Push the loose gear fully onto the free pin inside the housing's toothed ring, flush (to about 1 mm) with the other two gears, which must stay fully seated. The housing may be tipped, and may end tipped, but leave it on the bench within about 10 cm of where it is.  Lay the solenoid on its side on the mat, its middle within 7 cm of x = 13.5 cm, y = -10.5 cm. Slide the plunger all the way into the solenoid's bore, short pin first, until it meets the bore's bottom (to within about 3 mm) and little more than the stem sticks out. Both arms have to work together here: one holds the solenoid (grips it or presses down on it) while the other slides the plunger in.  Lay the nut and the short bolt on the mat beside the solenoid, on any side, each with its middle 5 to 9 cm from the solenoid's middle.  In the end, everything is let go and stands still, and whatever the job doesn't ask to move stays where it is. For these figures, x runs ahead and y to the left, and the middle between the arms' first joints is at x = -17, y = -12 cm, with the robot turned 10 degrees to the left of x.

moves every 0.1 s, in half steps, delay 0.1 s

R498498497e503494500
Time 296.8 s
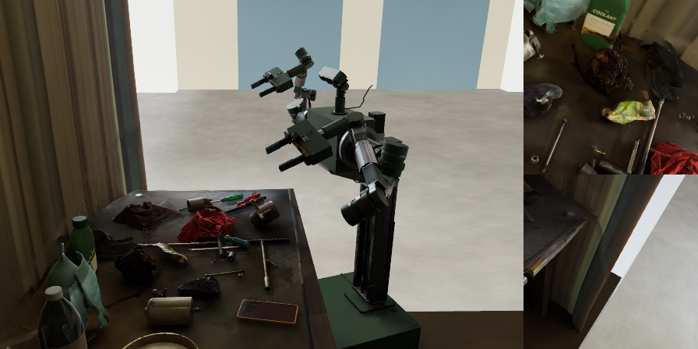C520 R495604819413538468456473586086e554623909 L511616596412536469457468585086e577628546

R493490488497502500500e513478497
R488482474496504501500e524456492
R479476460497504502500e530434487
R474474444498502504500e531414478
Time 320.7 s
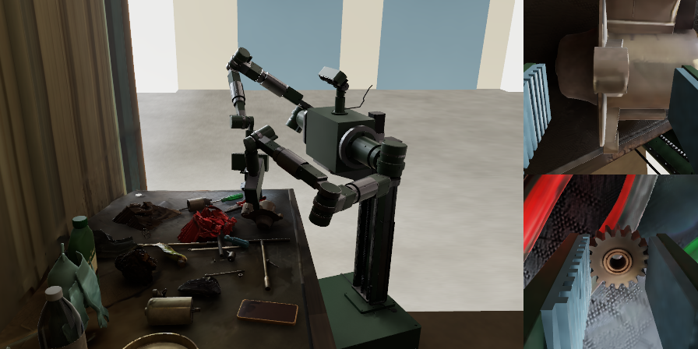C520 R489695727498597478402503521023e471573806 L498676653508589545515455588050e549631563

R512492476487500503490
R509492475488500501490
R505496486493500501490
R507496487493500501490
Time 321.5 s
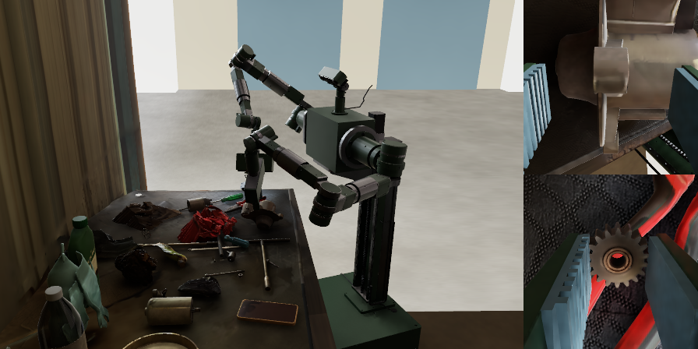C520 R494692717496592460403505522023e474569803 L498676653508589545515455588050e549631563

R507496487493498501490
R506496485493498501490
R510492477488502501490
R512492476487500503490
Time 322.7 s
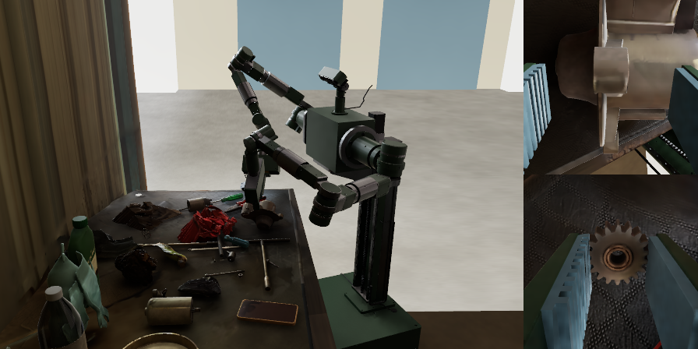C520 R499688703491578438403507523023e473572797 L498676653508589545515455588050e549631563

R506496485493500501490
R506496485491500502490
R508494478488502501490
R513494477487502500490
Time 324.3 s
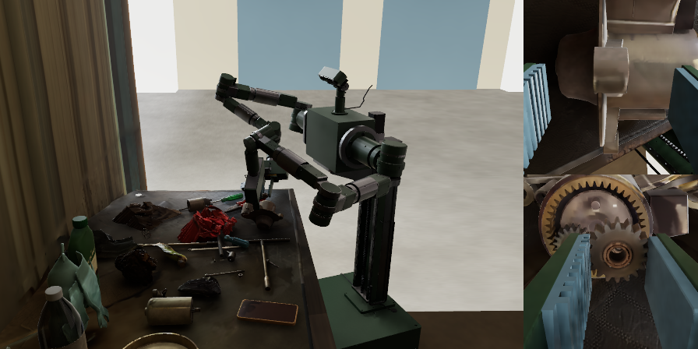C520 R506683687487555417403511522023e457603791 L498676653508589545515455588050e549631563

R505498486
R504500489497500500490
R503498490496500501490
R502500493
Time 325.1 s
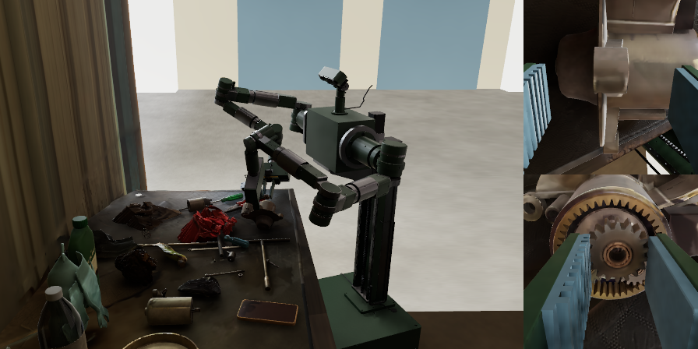C520 R507683683487551415403511522023e457606787 L498676653508589545515455588050e549631563

R501502494
R499500493
R501500494
R501502494
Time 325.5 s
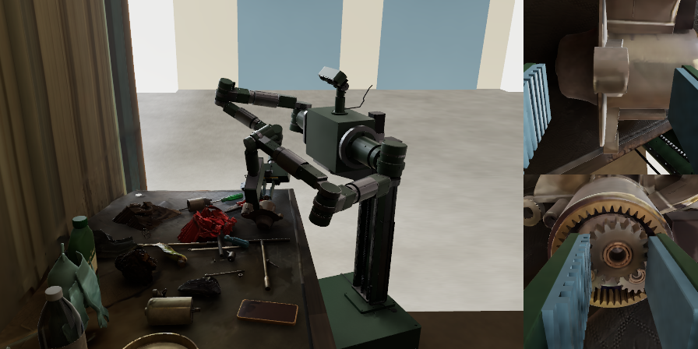C520 R507683681486551415403511522023e457607786 L498676653508589545515455588050e549631563

R499504496
R499502496
R501502494
R501504494
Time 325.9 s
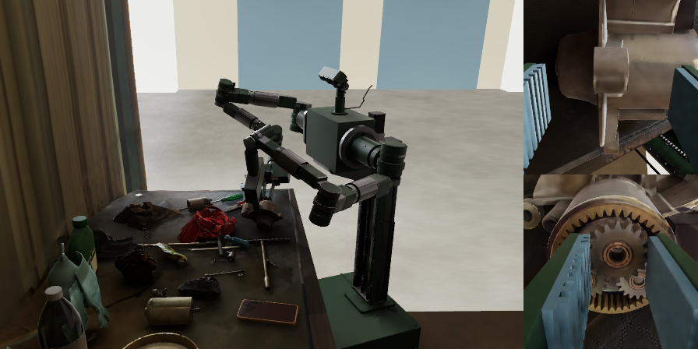C520 R507684680486551415403512522023e457607786 L498676653508589545515455588050e549631563

R501504494
R499502496
hold
hold
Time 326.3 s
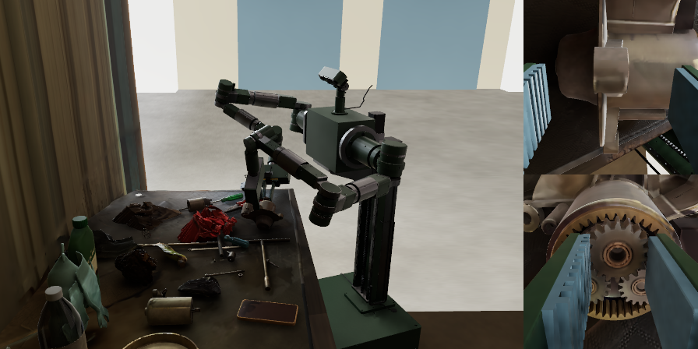C520 R507684679487551415403512522023e457608785 L498676653508589545515455588050e549631563

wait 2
R500502500
R502504499500500503490
R500504497
R500504497
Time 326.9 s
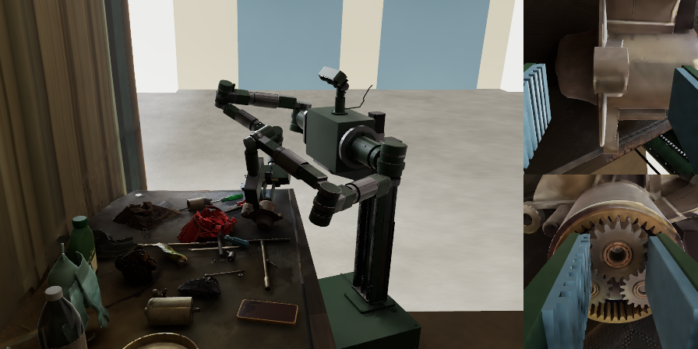C520 R507684679486551415403511522023e457609784 L498676653508589545515455588050e549631563

R499504496
R499504496
R499502496
hold
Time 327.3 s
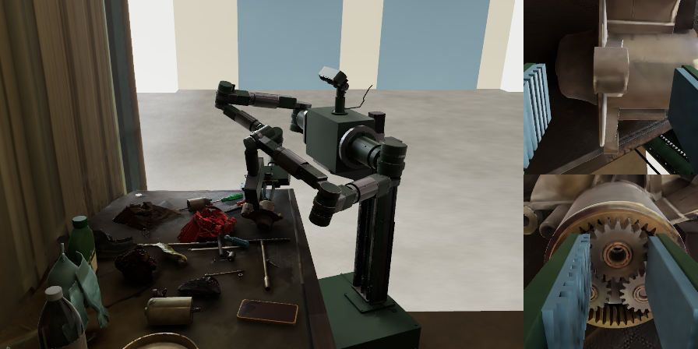C520 R507685678486551415403511522023e457609783 L498676653508589545515455588050e549631563

hold
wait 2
R500504500
R501506502500498500490
hold
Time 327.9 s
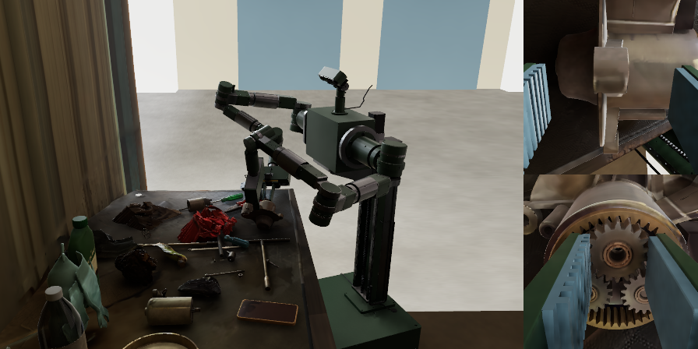C520 R507685678487551415403511522023e457610783 L498676653508589545515455588050e549631563

hold
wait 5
R497500500
R494498499
R496500498
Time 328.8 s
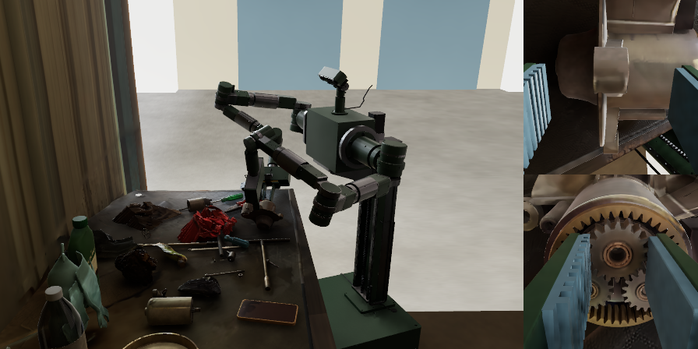C520 R507686678487551415403511521023e457610784 L498676653508589545515455588050e549631563

R499502496
R499502496
R498502497
R499502496
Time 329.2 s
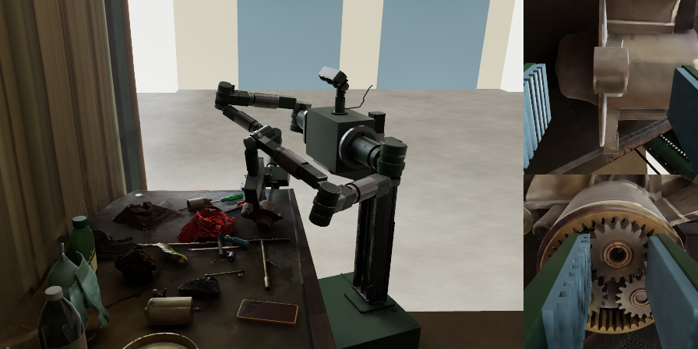C520 R506686677487550415403511521023e457610784 L498676653508589545515455588050e549631563

R499502496
R499504496
R499504496
hold
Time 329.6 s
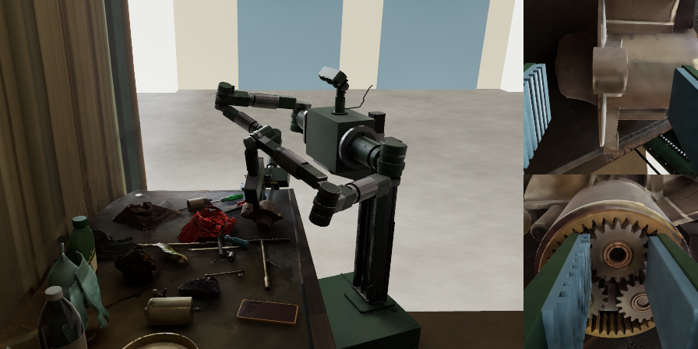C520 R506686676487551415403511521023e457611783 L498676653508589545515455588050e549631563

hold
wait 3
R500500500500500500514
R500500500500500500507
R500500500
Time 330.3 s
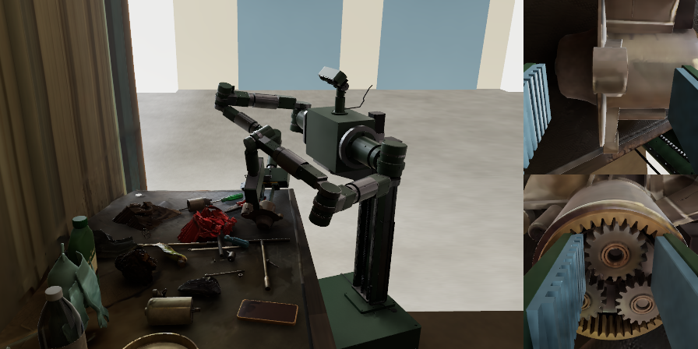C520 R506687676487551415403511521030e457611783 L498676653508589545515455588050e549631563

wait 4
R501500502
R501498504
R501498507
R501500507
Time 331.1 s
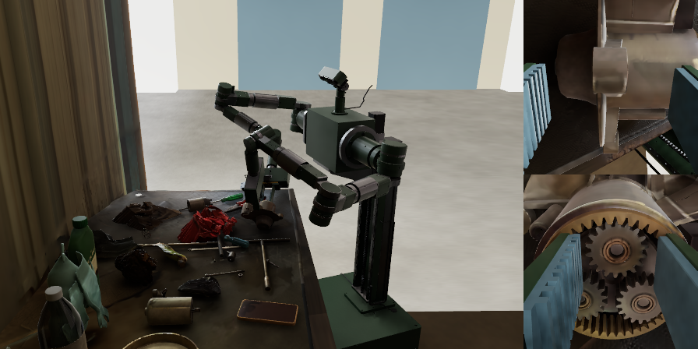C520 R506687676487551415403511521030e457611783 L498676653508589545515455588050e549631563

R501500507
R501498504
R500498500500500500476
R500500500500500500476
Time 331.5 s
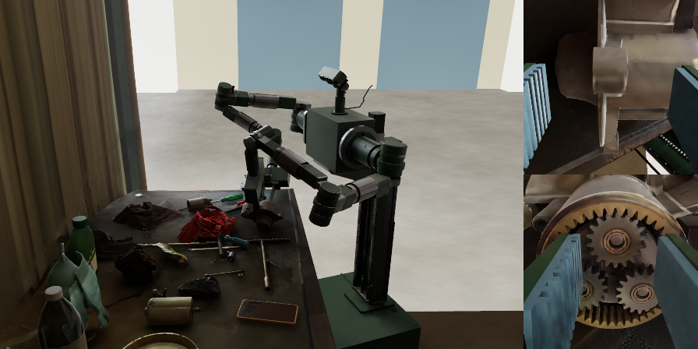C520 R506687677487551415403511521030e457611784 L498676653508589545515455588050e549631563

R500500500500500500493
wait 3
R500502497
R499504496
R499502496
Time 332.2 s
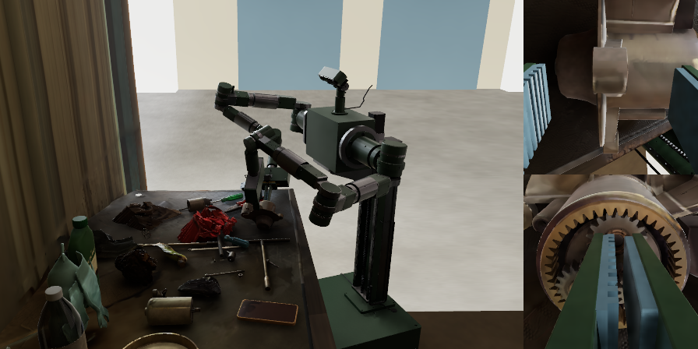C520 R506687677487551415403511521005e457611784 L498676653508589545515455588050e549631563

R499502496
R499502496
R499504496
R501504494
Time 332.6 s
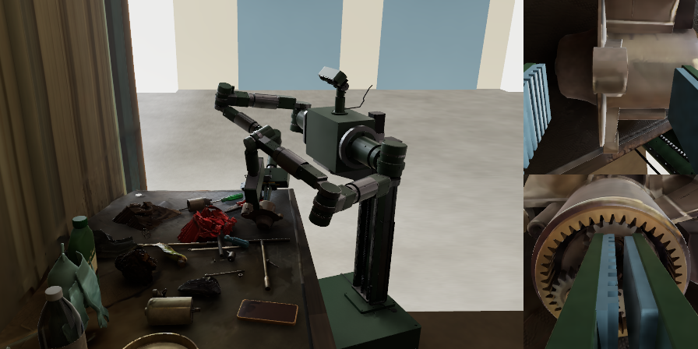C520 R506687676487551415403511521005e457611783 L498676653508589545515455588050e549631563

R502502496
hold
hold
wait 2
R500496510500500500507
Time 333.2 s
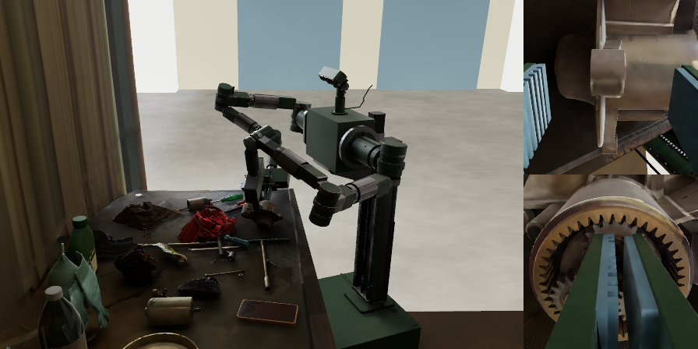C520 R506687675487550415403511521005e457612783 L498676653508589545515455588050e549631563

R501492517500500500507
R501482514500500500540
R502476509500500500540
R501474507500502500540
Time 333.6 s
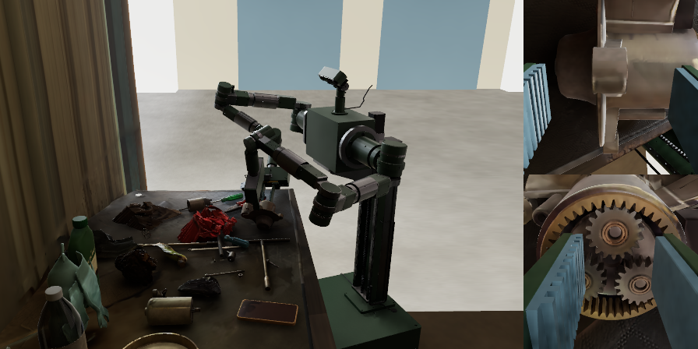C520 R506686678487551415403511521038e457610785 L498676653508589545515455588050e549631563

R499472508500500500520
R501472507
R501472507
R499482506
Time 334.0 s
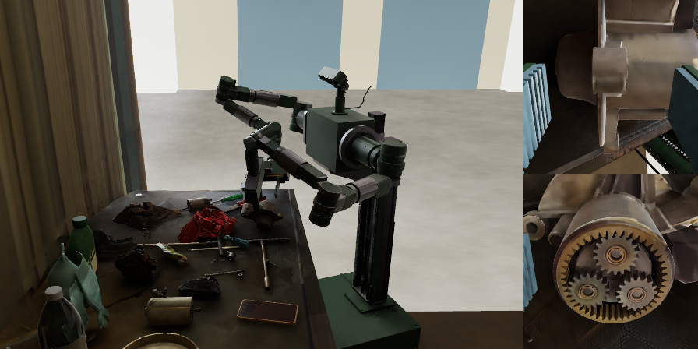C520 R507680680487551415403511521068e458604787 L498676653508589545515455588050e549631563

R499484506
R501476507
R501472507
R501472507
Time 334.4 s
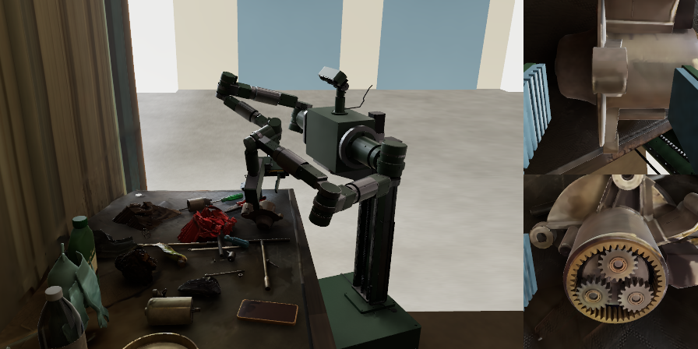C520 R507676681487551415403511521068e459599790 L498676653508589545515455588050e549631563

R501474507
R499474508
R499482506
R500492503
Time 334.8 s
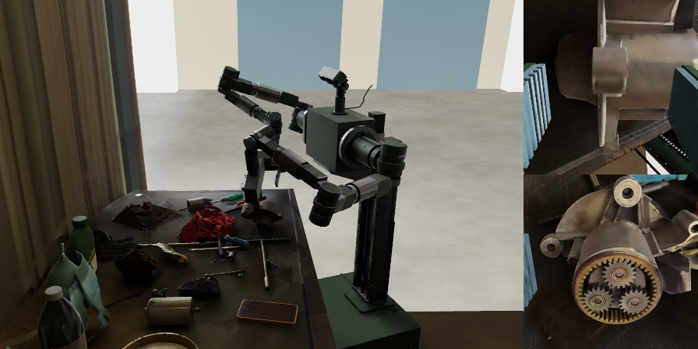C520 R507670683487551415403511521068e460594793 L498676653508589545515455588050e549631563

hold
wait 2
R484502495500506500500e499506498
R438504485504520499500e494512499
R384510481510536500500e491520502
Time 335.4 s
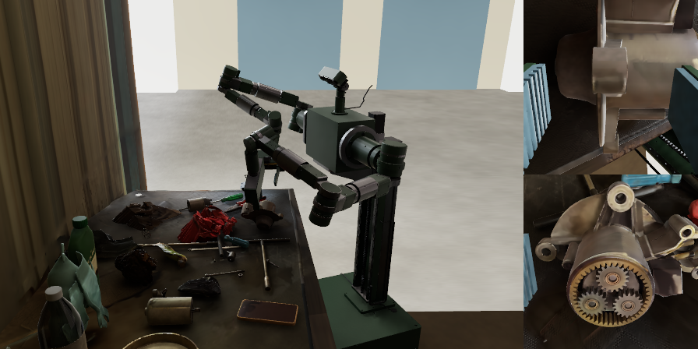C520 R504670682484552416404510525068e460594793 L498676653508589545515455588050e549631563

R342518488516550498500e488526504
R318526507524558492500e486532505
R320538533529560485500e486536508
R336546553532560480500e485538507
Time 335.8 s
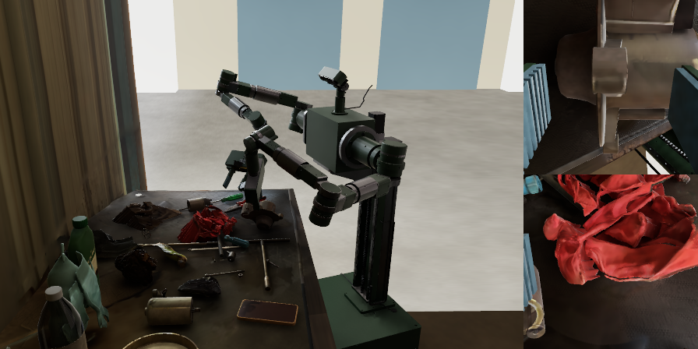C520 R468674682457564437421506561068e458600794 L498676653508589545515455588050e549631563

R366550569534554471500e486538505
R401548572531544468500e489534509
R433540567524536469500e491530507
R459530552518526474500e492522506
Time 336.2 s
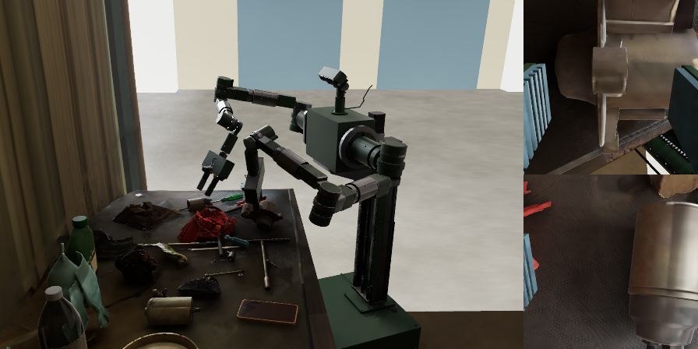C520 R442684696455585472450501586068e455607795 L498676653508589545515455588050e549631563

R479518529511514484500e497514502
R495506509504504495500e498506501
hold
hold
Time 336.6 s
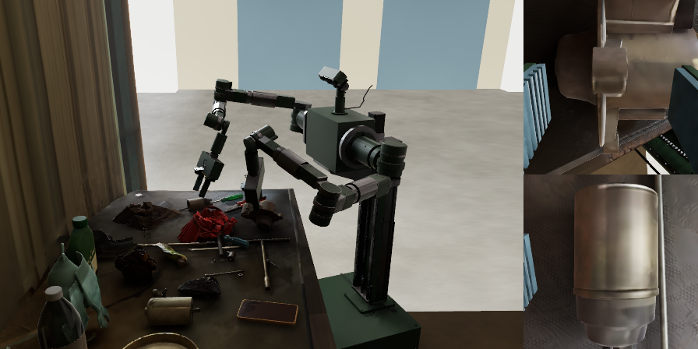C520 R437687702461590482458500591068e454610796 L498676653508589545515455588050e549631563

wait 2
R500512500504500502500
R499524498507500502500
R499524498507500502500
R499524498507500502500
